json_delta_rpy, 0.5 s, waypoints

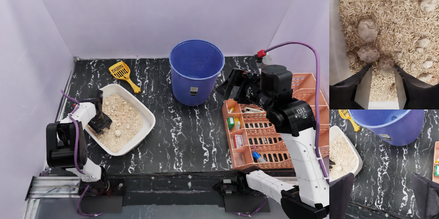R 251 -194 375, 82 31 -48, 13 -92 -38, 86. L 266 329 34, 16 20 -97, 76 -65 -1, 31. Camera -182 27 972, 51 1 -86, 0 -100 -1

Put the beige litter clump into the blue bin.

{"right": {"position": {"x": 0.1, "y": 0.0, "z": 0.1}}, "left": {"position": {"x": 3.2, "y": -1.1, "z": -1.3}, "rotation": {"roll": 0.0, "pitch": -0.6, "yaw": 0.1}, "grip": 0.00}}
